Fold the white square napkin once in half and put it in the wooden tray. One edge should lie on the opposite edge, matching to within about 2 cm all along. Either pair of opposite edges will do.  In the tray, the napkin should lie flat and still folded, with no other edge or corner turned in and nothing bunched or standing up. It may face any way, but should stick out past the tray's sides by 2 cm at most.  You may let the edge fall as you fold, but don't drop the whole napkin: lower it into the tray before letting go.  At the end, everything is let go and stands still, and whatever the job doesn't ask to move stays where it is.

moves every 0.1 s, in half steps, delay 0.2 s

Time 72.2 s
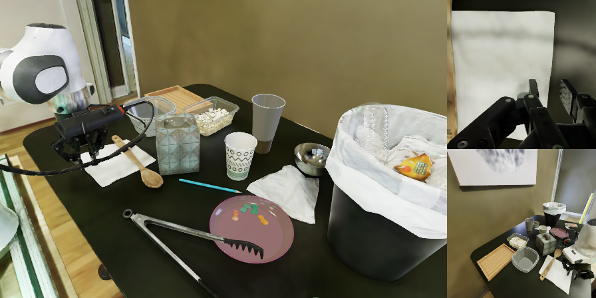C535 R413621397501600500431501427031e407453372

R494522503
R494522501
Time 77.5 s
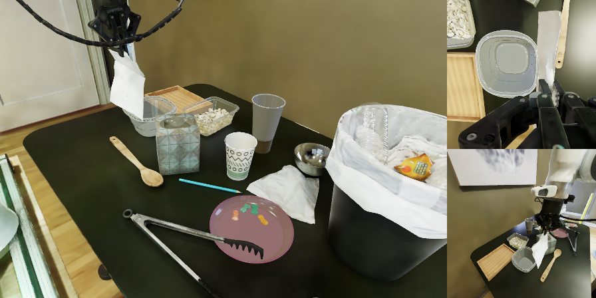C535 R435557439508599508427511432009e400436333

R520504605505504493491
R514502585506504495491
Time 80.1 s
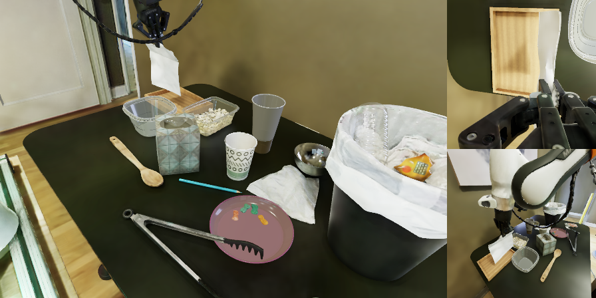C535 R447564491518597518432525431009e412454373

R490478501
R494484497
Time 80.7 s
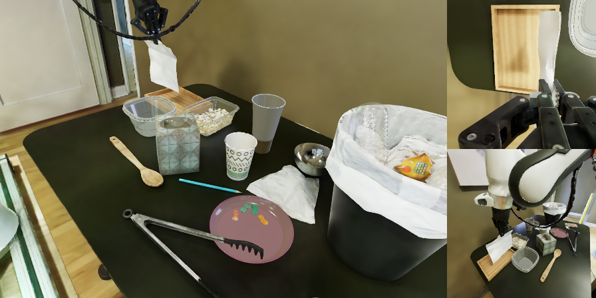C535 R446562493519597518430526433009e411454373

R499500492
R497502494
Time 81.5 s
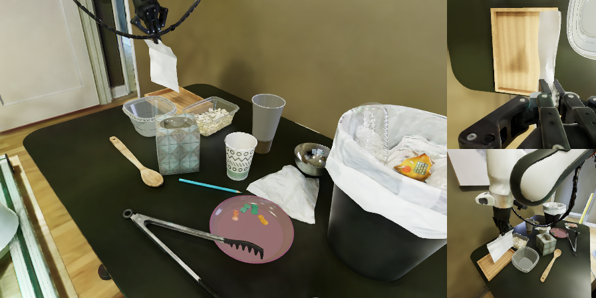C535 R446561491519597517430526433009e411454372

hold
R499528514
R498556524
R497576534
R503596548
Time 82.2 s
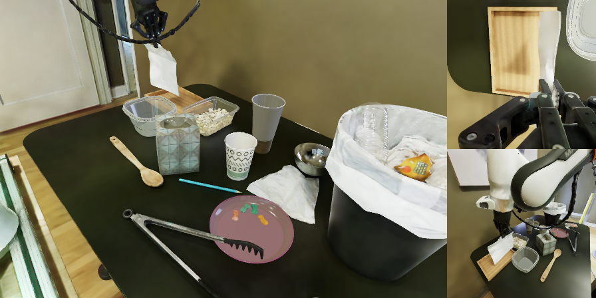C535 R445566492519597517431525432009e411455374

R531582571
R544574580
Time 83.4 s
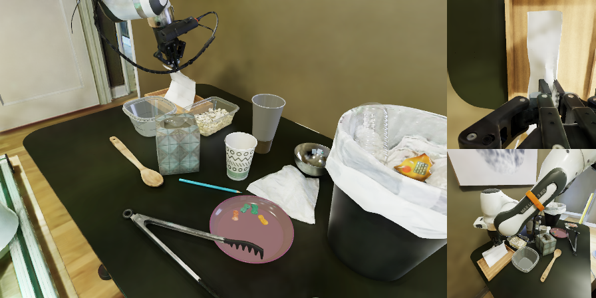C535 R458592509520596518430527434009e419481393

R539572550
R528572541
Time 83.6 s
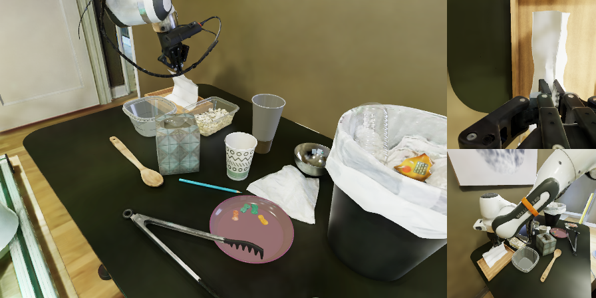C535 R462596512521596517430527434009e420487395

R502564518501496506491
R482556496499496508491
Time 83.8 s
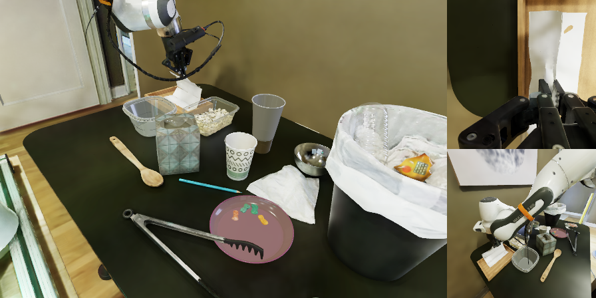C535 R464600515521596517430527434009e421493397

R464552477493496513491
R455550468491498515491
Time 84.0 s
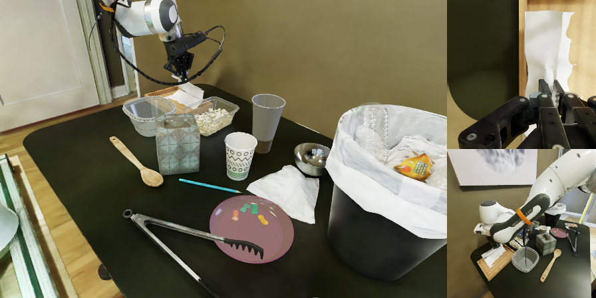C535 R464604515521596517430526434009e422497398

R452556460488498519491
R456558458486498521491
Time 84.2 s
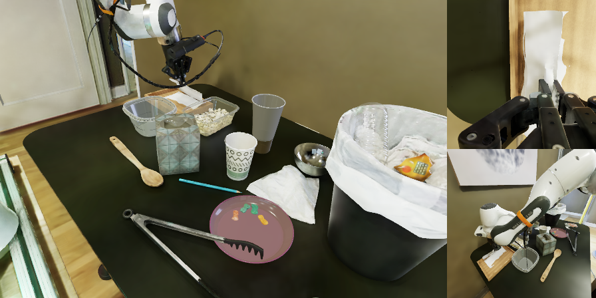C535 R462607514519597515430524433009e422497398

R468548465488500519491
R477546474492498517491
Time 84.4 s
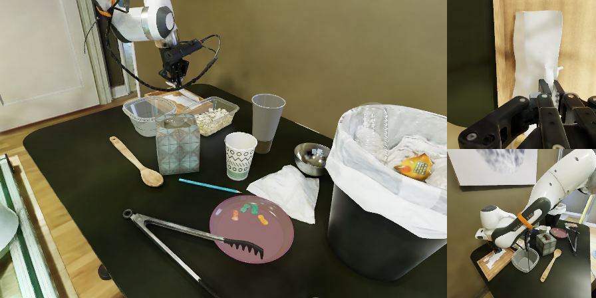C535 R458610511516598513429521432009e422497398

R482544480493498515491
R482546484493498513491
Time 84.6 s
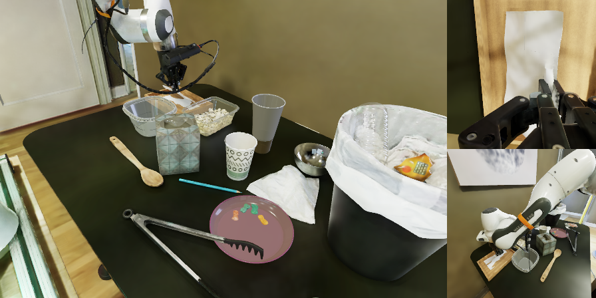C535 R456613509513599510429516432009e422497398

R483544486493498513491
R485540489495498513491
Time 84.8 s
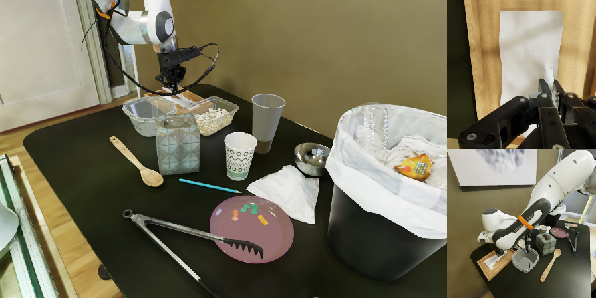C535 R455615508512599509428514432009e423498398

R487536493497498510491
R489534495497498510491
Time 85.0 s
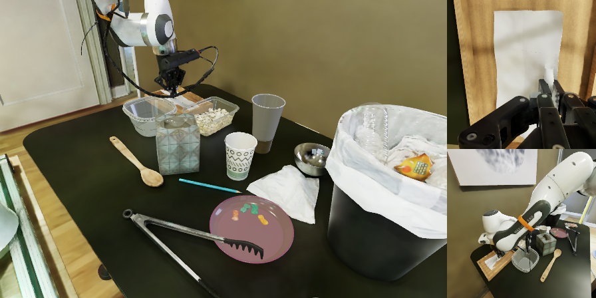C535 R454617506511599507428513432009e423499398

R491534495497498510491
R492534497497498510491
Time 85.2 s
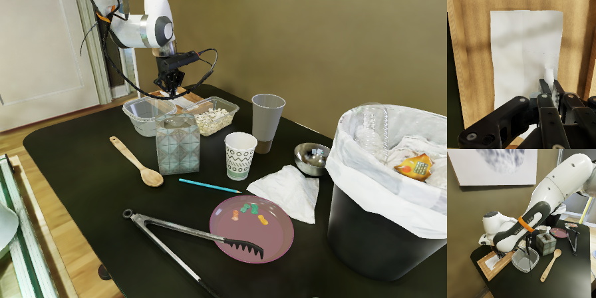C535 R454618506510599506428512432009e423499398

R494528499499498508491
R496524500499498508491
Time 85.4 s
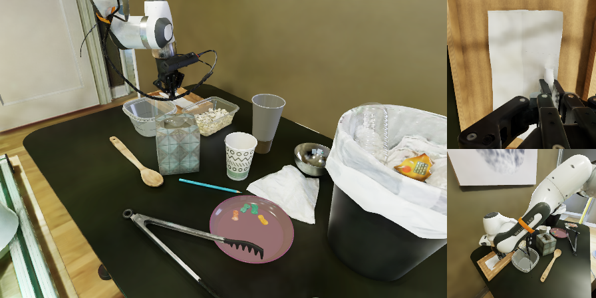C535 R453619505509599506428511431009e423500398

R496520502499498508491
R496518504501498508491
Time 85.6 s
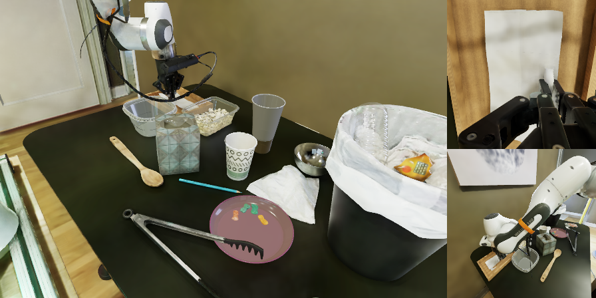C535 R453620505509599505428510431009e423500398

R496518504501498508491
R496518504501498508491
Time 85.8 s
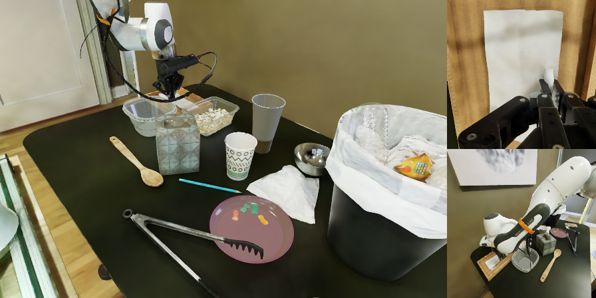C535 R453620505509599505428510431009e423500398

R500516504501498506491
R503512506
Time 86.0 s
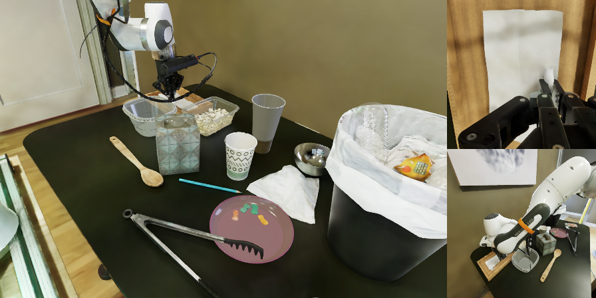C535 R452621505508600505428509431009e423501398

R501506506
R498502504
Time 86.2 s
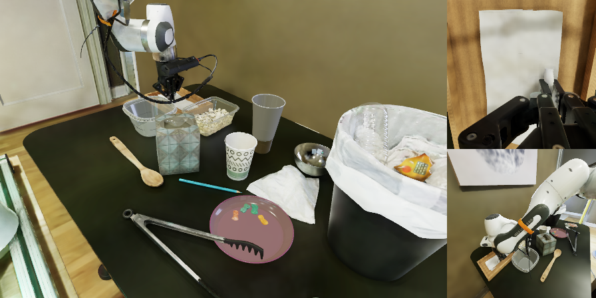C535 R452622505506600506428508431009e424502398

hold
R498496500
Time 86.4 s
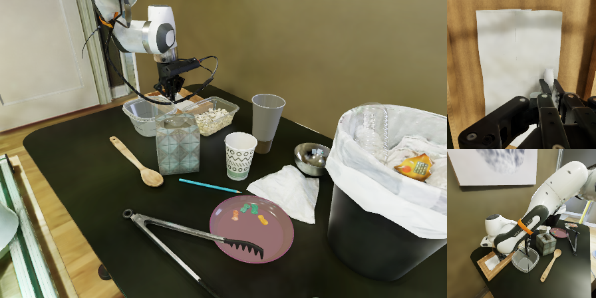C535 R453623505506600506428508431009e424503398

R500496498
hold
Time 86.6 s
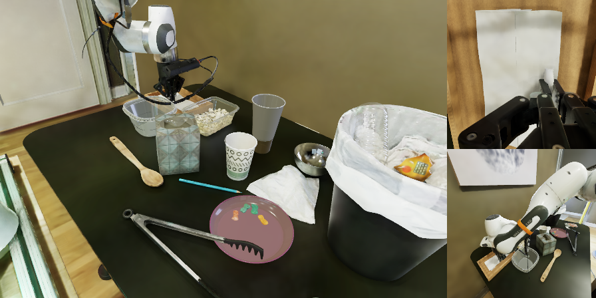C535 R452623505505600506428508431009e424503398

hold
hold
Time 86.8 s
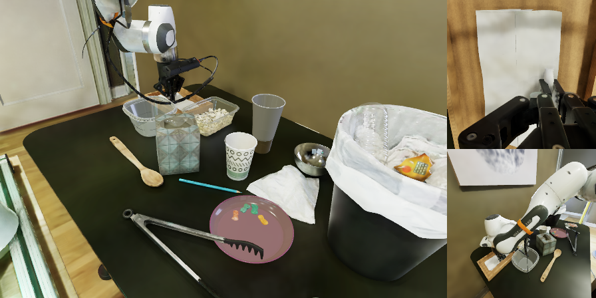C535 R452623505505600506428508431009e424503398

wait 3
R500498496498500500540
R500496496498500500540
R500492498500500500540
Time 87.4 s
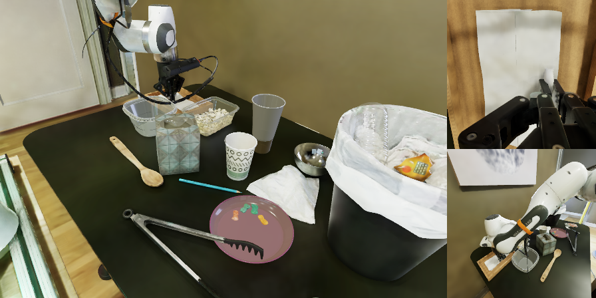C535 R452623505505600506428508431009e424503398

R500490500500500498540
R500462498500500498540
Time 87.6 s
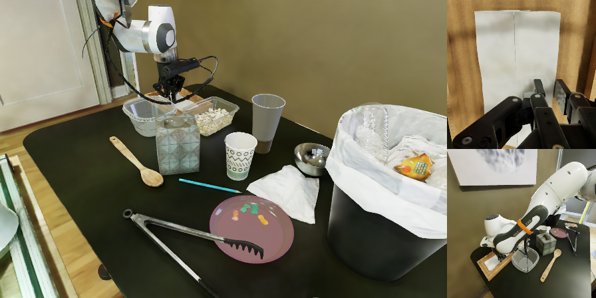C535 R452623505505600505428507431025e424503398

R502434496500500500540
R501402488500502500539
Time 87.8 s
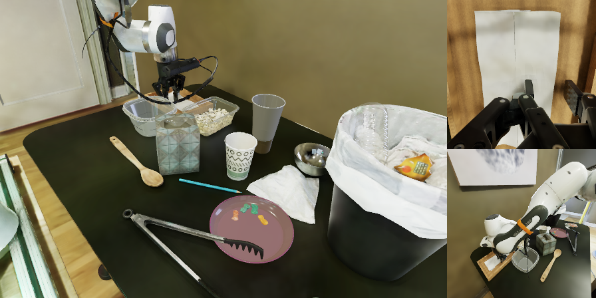C535 R452623505505600505428508431045e424503398

R500380478498502500529
R497364466498502500519
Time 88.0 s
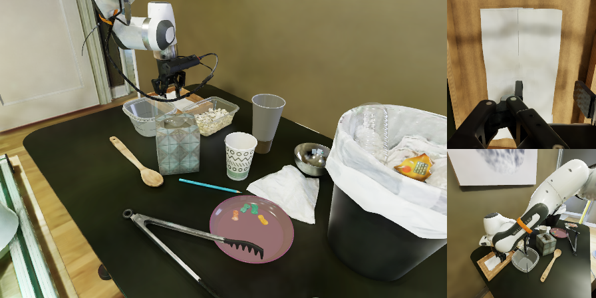C535 R453619506506600506428508431065e424501398

R494358456498502502509
R493356450
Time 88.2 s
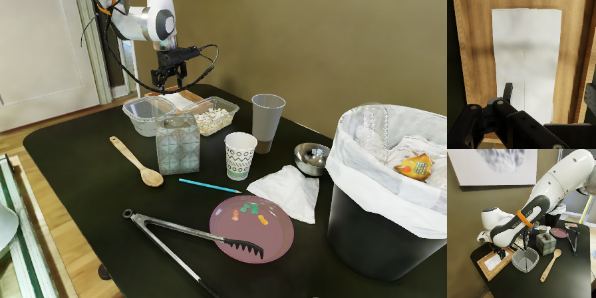C535 R453611507506600506429509431084e423496397

R491356447
R491398453
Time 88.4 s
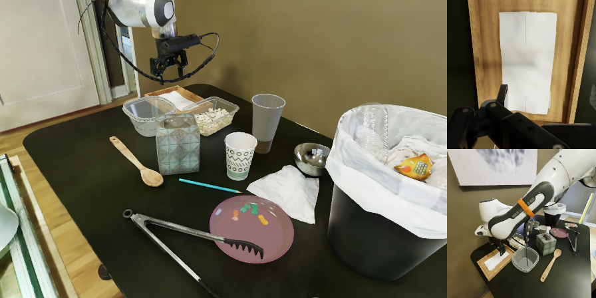C535 R453600506507600506428509431089e423489394

R490442461
R491480471
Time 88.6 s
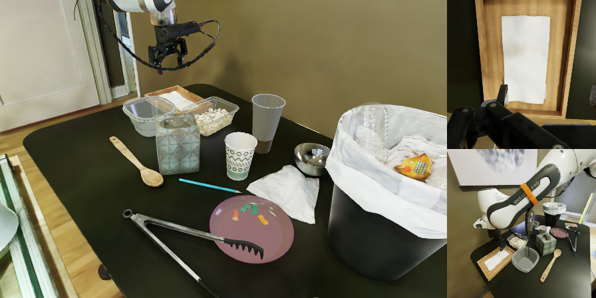C535 R453590504507600506428509431089e423482391

R492504479
R494508484
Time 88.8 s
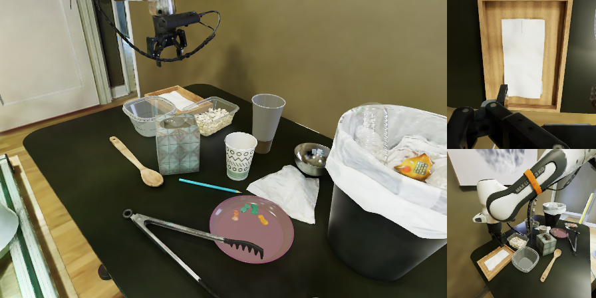C535 R453584502507600506428509431089e422477389

R497504488
R499498494
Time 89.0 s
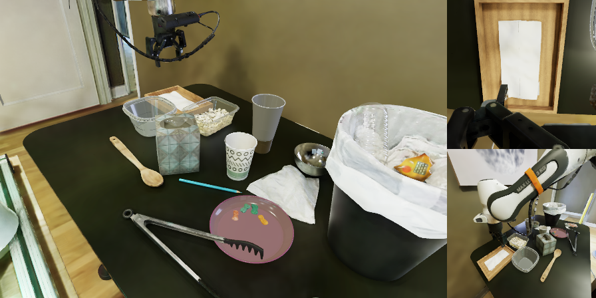C535 R453585501506600505428508431089e422476389

R500494498
R500492502
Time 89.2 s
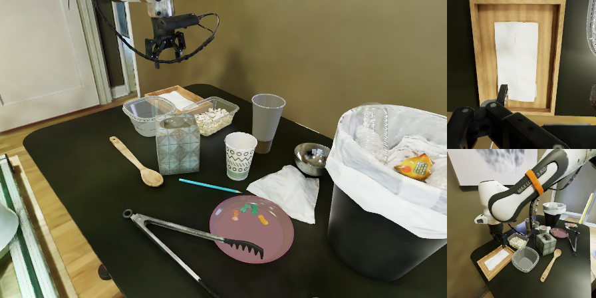C535 R452586500506600504428507431089e422476389

R500494502
hold
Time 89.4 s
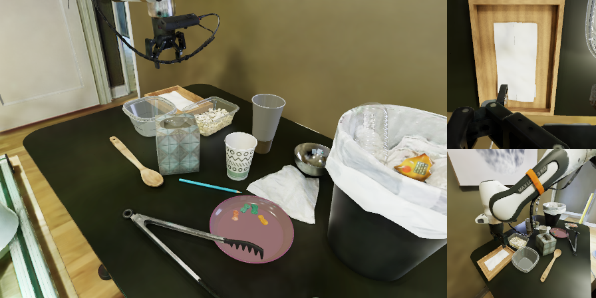C535 R452586500505600505428507431089e423476388

hold
hold
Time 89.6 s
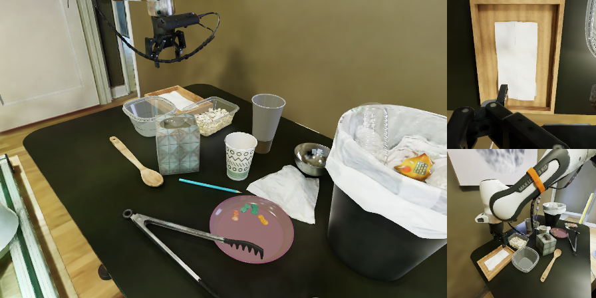C535 R452585500505600505428508431089e423475388

hold
hold
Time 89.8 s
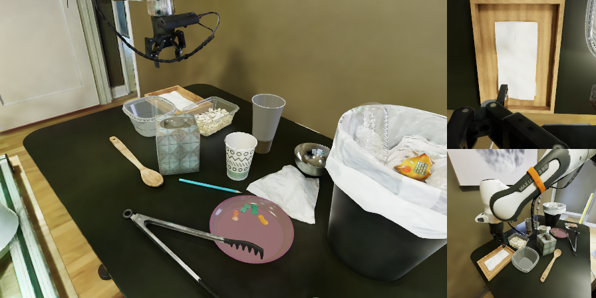C535 R452585500505600506428508431089e423475388

hold
hold
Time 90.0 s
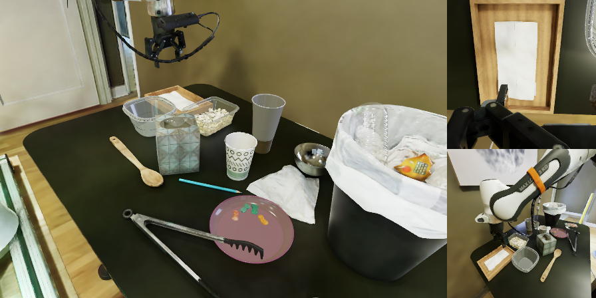C535 R452585500505600506428508431089e423475388

hold
hold
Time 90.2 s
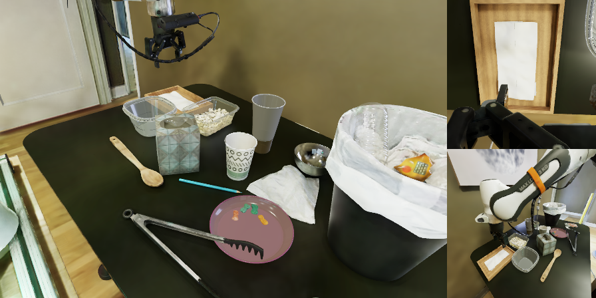C535 R452585500505600506428508431089e423475388

hold
hold
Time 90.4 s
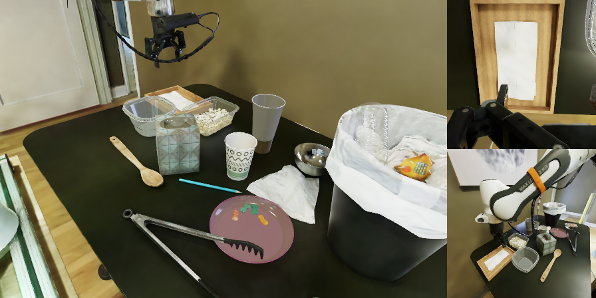C535 R452585500505600506428508431089e423475388

hold
hold
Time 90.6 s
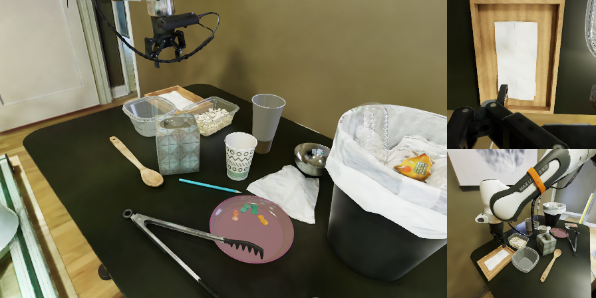C535 R452585500505600506428508431089e423475388

hold
hold
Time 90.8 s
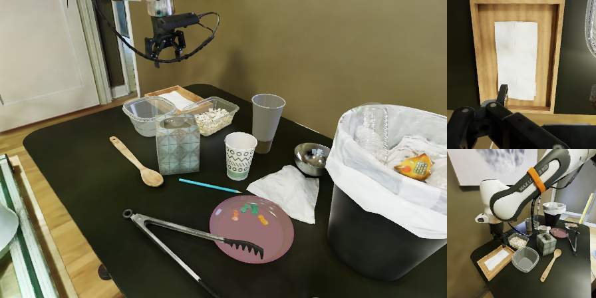C535 R452585500505600506428508431089e423475388

hold
hold
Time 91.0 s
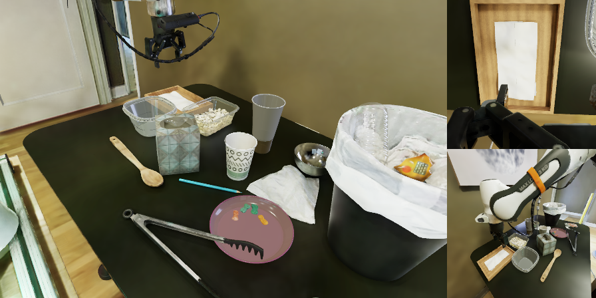C535 R452585500505600506428508431089e423475388

done
